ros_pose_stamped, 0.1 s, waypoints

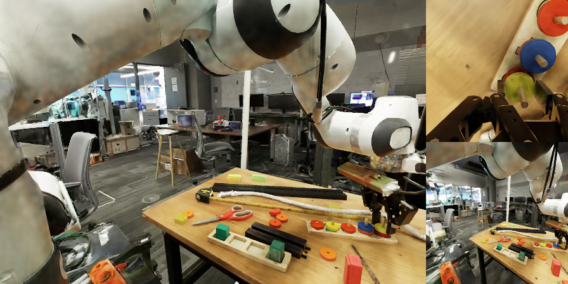R 741 -194 38, 4 -2 -100, 51 86 0, 36. Camera 65 -299 395, 62 76 -21, 77 -64 -3
pose: {position: {x: 0.7412, y: -0.1942, z: 0.0379}, orientation: {x: 0.266, y: 0.964, z: -0.006, w: 0.024}}
gripper: {position: 0.0355}

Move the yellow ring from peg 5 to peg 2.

pose: {position: {x: 0.7372, y: -0.1926, z: 0.0426}, orientation: {x: 0.264, y: 0.964, z: -0.007, w: 0.023}}
gripper: {position: 0.0002}
